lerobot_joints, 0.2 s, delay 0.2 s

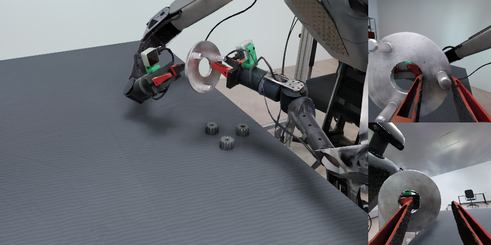R joints 3 145 -99 107 -77 -121, 358 -94 226, -23 80 55, 91 37 -16, 55. L joints 12 146 -39 136 33 -81, 248 -67 243, 39 -91 13, -92 -38 9, 44. Camera 810 889 685, -38 -78 -49, -90 43 0
{"right_j1.pos": 3.2, "right_j2.pos": 145.3, "right_j3.pos": -98.9, "right_j4.pos": 107.4, "right_j5.pos": -77.3, "right_j6.pos": -121.5, "right_grip.pos": 55, "left_j1.pos": 11.9, "left_j2.pos": 146.3, "left_j3.pos": -38.8, "left_j4.pos": 135.9, "left_j5.pos": 33.3, "left_j6.pos": -81.3, "left_grip.pos": 44}

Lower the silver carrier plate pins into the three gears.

{"right_j1.pos": 2.5, "right_j2.pos": 147.5, "right_j3.pos": -94.0, "right_j4.pos": 107.3, "right_j5.pos": -71.3, "right_j6.pos": -123.3, "right_grip.pos": 56, "left_j1.pos": 11.9, "left_j2.pos": 146.3, "left_j3.pos": -38.8, "left_j4.pos": 135.9, "left_j5.pos": 33.3, "left_j6.pos": -81.3, "left_grip.pos": 26}
